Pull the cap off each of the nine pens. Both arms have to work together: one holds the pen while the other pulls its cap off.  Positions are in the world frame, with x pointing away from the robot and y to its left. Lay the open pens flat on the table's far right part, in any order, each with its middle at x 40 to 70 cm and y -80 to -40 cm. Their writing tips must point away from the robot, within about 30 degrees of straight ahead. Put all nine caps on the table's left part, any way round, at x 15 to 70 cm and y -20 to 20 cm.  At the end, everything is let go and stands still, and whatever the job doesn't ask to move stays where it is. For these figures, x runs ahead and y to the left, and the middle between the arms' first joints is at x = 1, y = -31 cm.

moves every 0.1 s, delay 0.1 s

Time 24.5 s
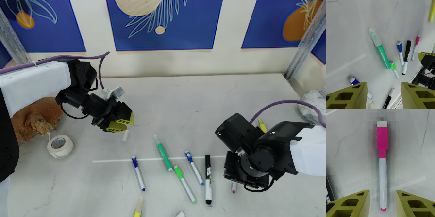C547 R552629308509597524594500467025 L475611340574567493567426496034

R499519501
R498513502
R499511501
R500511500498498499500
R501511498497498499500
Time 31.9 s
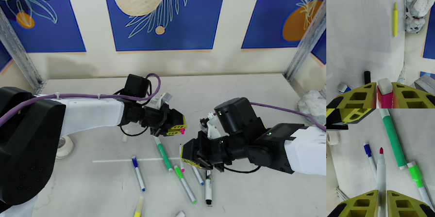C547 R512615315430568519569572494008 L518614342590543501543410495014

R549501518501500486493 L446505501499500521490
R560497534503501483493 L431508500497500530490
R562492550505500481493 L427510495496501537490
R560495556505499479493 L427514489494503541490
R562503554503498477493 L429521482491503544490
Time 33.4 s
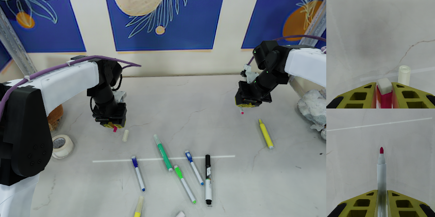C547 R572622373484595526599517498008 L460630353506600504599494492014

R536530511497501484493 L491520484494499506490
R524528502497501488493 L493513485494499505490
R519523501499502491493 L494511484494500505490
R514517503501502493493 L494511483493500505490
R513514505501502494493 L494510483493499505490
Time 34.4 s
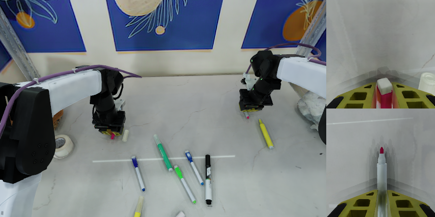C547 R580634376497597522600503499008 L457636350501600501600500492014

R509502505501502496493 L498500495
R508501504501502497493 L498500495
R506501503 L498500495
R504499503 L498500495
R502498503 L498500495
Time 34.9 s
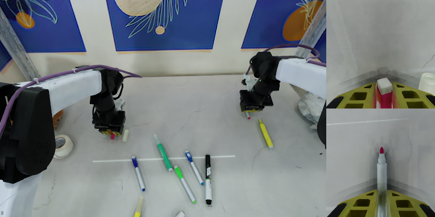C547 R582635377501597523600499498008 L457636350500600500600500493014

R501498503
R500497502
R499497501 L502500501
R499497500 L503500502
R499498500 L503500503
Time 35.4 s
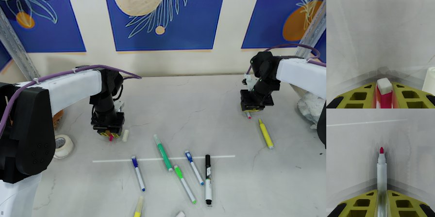C547 R583635377501597523600499498008 L456636348498600498600502493014

R499498500 L503500503
R499498500 L502500503
R499498500 L502500503
R499498500 L502500502
R499498500 L502500502
R499498500 L502500503
R499498500 L502500503
R499498500500500501514 L502500503501500499514
R499498500500500501512 L502500503501500499512
R499499500500500501510 L501500502501500499510
L502500502
L502500502
L502500502
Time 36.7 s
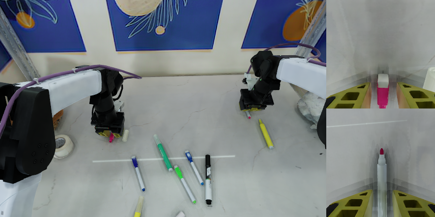C547 R583634378501597524600499498020 L456636348498600498600502493025

R500489499 L502488502
R500478499 L501477501
R493463491500498500500 L506460499500500493500
R485454480499496500500 L509447493498500487500
R468461460498493500500 L515447485496501478500
R454463448499491500500 L520449479495501471500
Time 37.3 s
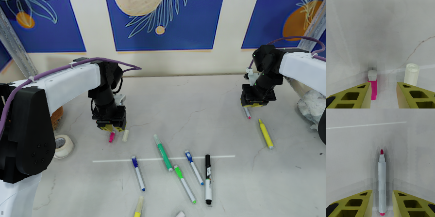C547 R582628377501597524600499498020 L460630351507600499600493493025

R441472440500489500500 L521452477496501466507
R437482443502489500500 L524452478497501462507
R441490448504491500500 L526456477498502462506
R445492450505492501500 L528460480499503463500
R448491453506493501500 L527463484501503467500
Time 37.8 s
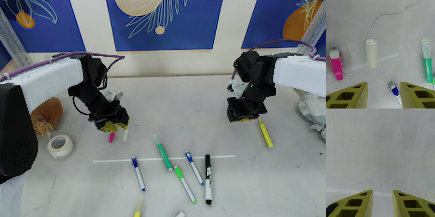C547 R560622351498598518599500513020 L467622344545589492589455498033

R448489454507493501500 L524462490504502470500
R448489453507494500500 L519463494506501475500
R449491452507494500500 L514463496507501479500
R453493453506495500500 L509465499508501485500
R457494456506495500500 L505469499508501490500
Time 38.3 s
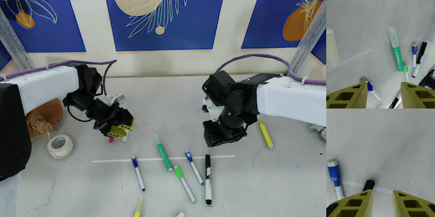C547 R540622332494598518597501525020 L474619340567573488574432502033

R466499464506497500500 L502471499507501494500
R473504470505498500500 L500473499507501495500
R486510483505499500500 L499474499507501496500
R496513493505500500500 L499474499507501496500
R501509500505501500500 L499477499506501497500
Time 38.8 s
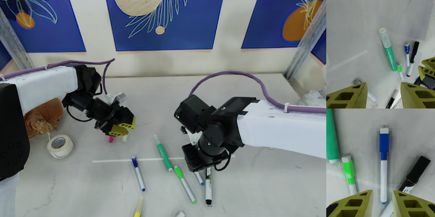C547 R524625315493598518594501534020 L476616341572569490569428500033

R502504501505501500500 L499484499504501498500
R502501502505501500500 L499493498
R504501501504500499500 L499500497
R505501500503500498500 L499502497
R505501499503500498500 L500502497
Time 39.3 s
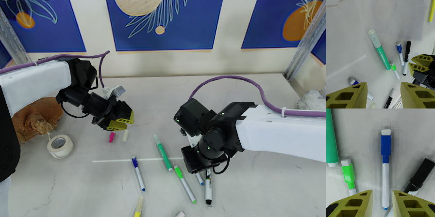C547 R524626316492598520594501533020 L475611341574567494567426494033

R504500499503500499500 L500502497
R502498499 L500502497
R499495501 L500502498
R497493502 L500502498
R497495501 L500502499
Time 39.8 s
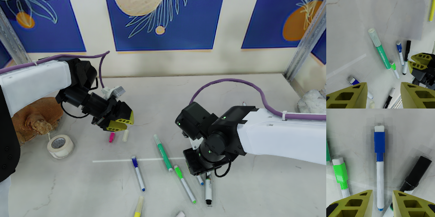C547 R525627315494597522595499533020 L475611341574567493567426495033

R499498500
R499500500
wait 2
R497510502
R495520505
R496526504
R499532501
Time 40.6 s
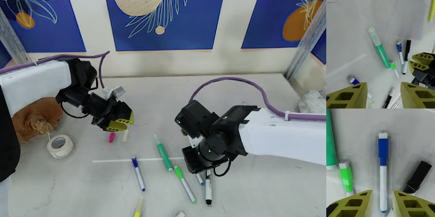C547 R524626317492597525594500533020 L475611341574567493567426495033

R503533497496499497500
R503529496496499497500
R502522497497499498500
R503519497497499498500
R503518496497499497500
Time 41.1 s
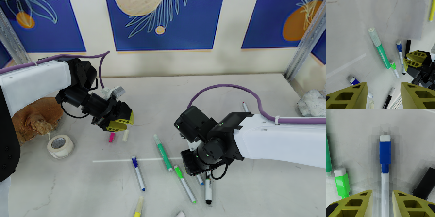C547 R523631317490596526594501533020 L475611341574567493567426495033

R504518496496499497500
R504518496496500497500
R504518496496500497500
R504516496496500497500
R503510497497500498500
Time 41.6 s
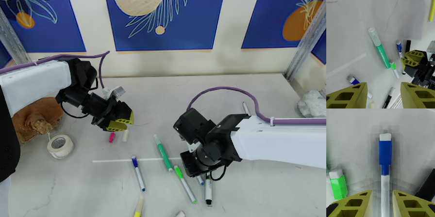C547 R523633317491596525594500533020 L475611341574567493567426496033

R501503499
hold
hold
hold
R500499499500499500480
R500499499500499500480
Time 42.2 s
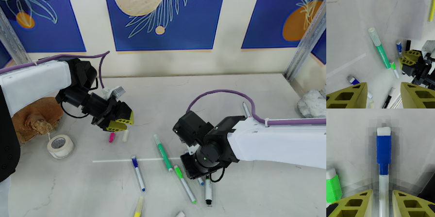C547 R524635316493597523594499533014 L475611341574567493567426496033

R500499499500499500493
R500499499500500500493
R500488499500500500493
R500477500
R497463501499503507493
R493448505499507515493
R488445507499512526493
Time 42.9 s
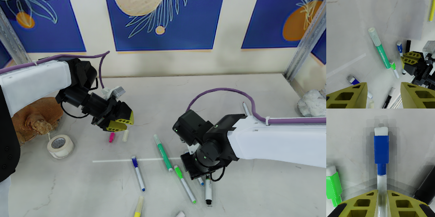C547 R524633316493597522594500533008 L475611341574567493567426496033

R485447509499516533493
R483457508498518537493
R480469505496518538493
R478474505496517538493 L510499498499500496500
R475472509498517539493 L520497495499500492500
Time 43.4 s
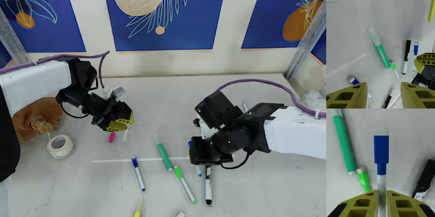C547 R523622318466592521594531513008 L475611340574567493567426496033

R475467512501515537493 L538492492499499485505
R475464513503513535493 L554484492501500478505
R477463514504510530493 L568476494504500474505
R480465513505508525493 L573466498507499472500
R484468512505505519493 L569465504510498475500
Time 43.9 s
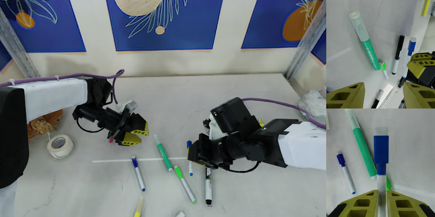C547 R518621318444579525580559493008 L489617333582556486557418507039

R487470510506503515493 L564467508511498479500
R490472508506502511493 L556471513512499484500
R492475507506501509493 L549475513512499487500
R494476505505500508493 L541478513511499489500
R494477505505500508493 L535484510510499491500
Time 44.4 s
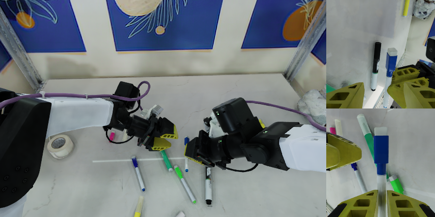C547 R516619320439574527575565490008 L510617331589544489545411507040

R495480505505500507493 L528487510509499493500
R496487504503500505493 L523491509508500495500
R498495501 L515493509507500496500
L510495509507499497500
L508494510507499497500
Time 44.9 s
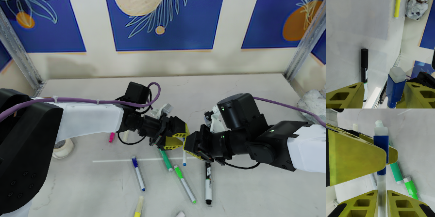C547 R514613321434568530570571493008 L518616331591540490541409506040

L507493509507500497500
L507493508507500497500
L506494507507500497500
L506494507507500498500
L505495505505501498500
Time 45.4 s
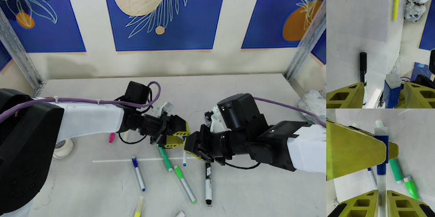C547 R514613321434568530570571493008 L519615333591540491540408503040

L503497503503501499500
L502497503
L501496503
L501495503
L501495502
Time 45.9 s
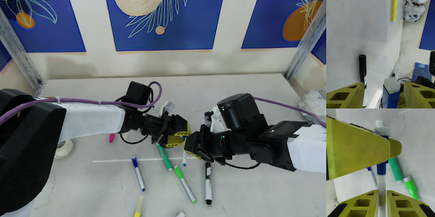C547 R514613321434568530570571493008 L519615333592539492539408502040

L501497501
hold
hold
hold
L499499500500500500460
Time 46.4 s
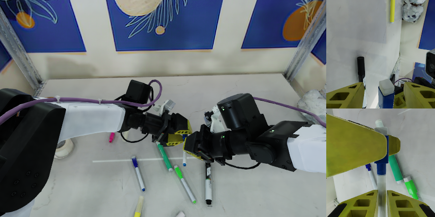C547 R514613321434568530570571493008 L520614334592539492539408500040

R500501499 L499500500500500500460
L499500500500499500483
R500501499 L499500501500499500487
R497503493498497500493 L497500506501498501487
R494504487496495501493 L495500512503496502487
R491506481494492502493 L493500518505494503490
R489508476492490503493 L492500523507492504490
R490508477492491503493 L494500521507493504490
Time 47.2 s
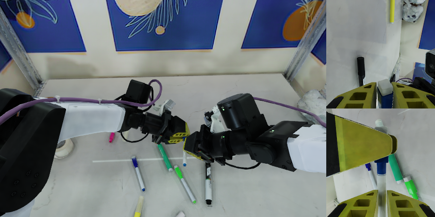C547 R515613321433568530570571493008 L520614334592539492539408499014

R490507478492491502493 L494500520506494503490
R491507478492491502493 L494499519506494503490
R491506481493492502493 L495499516505495502490
R494507486495494500493 L495500511503497501490
R496507489496496499493 L495500509503497501490
